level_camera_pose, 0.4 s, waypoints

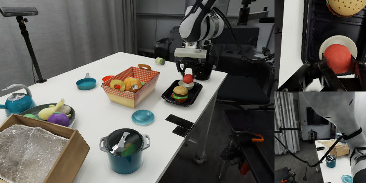R 257 390 830, 3 100 1, -92 2 40, 43. Camera 459, -1 48 87, 100 2 0
R564597458503600501408502540043

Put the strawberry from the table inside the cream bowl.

R563602459500600500408500539003
